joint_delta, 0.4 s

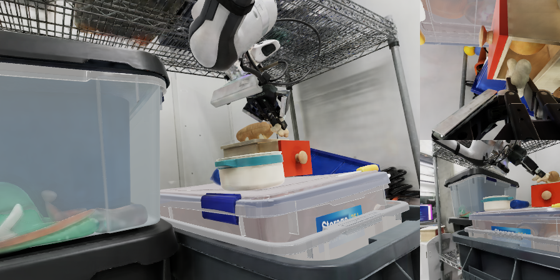R joints 44 41 -62 -76 -4 115 72, 739 -131 394, 17 -66 -73, 97 24 1, 16. Camera 267 334 291, 87 -47 13, -46 -88 -9

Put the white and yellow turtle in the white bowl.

R496504499508497494497501
